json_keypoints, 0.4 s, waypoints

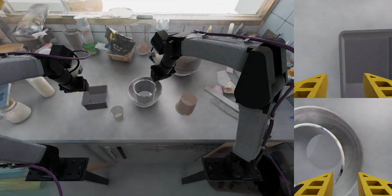R 384 -60 137, 28 21 -94, 45 -89 -6, 25. L 331 324 113, 40 4 -92, 12 -99 1, 37. Camera -75 1 568, 61 -1 -79, 0 -100 1
{"right": {"points": [350.4, -85.2, 249.7, 374.2, -40.5, 138.6, 394.4, -80.2, 135.9]}, "left": {"points": [283.1, 318.5, 222.6, 334.4, 295.3, 112.8, 327.3, 352.1, 112.4]}}

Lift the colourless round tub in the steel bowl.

{"right": {"points": [353.3, -79.5, 249.0, 378.8, -34.4, 138.6, 398.3, -73.6, 135.8]}, "left": {"points": [285.1, 321.6, 211.2, 336.7, 299.2, 101.6, 329.0, 354.4, 100.9]}}
